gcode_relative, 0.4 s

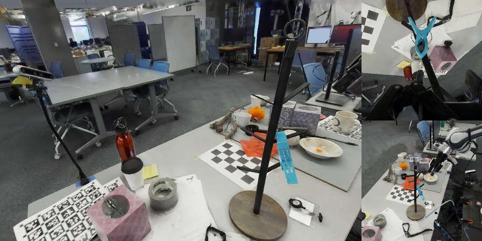R 500 7 419, 43 45 -78, -47 85 24, 62. Camera 445 470 541, 71 -56 -44, -64 -76 -7

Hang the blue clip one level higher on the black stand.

G91 G1 X17.3 Y-0.4 Z-44.7 A3.8 B-1.1 C0.2 S61.7
